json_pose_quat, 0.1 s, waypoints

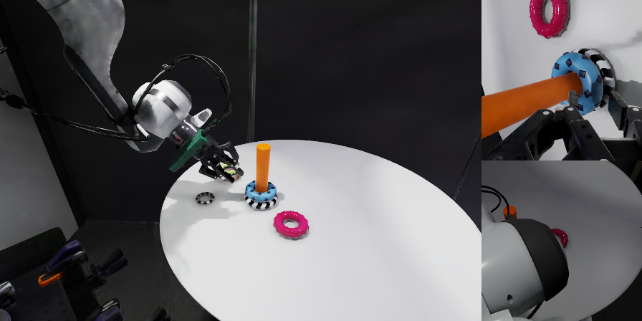R 622 -21 97, 44 -56 -70, -41 57 -71, 37. Camera 185 -493 500, 61 63 -48, 71 -70 -1
{"arm": {"position": [0.622, -0.021, 0.097], "rotation": [0.133, -0.290, 0.875, -0.364], "gripper": 0.037}}

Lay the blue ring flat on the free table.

{"arm": {"position": [0.635, -0.017, 0.081], "rotation": [0.123, -0.285, 0.876, -0.370]}}
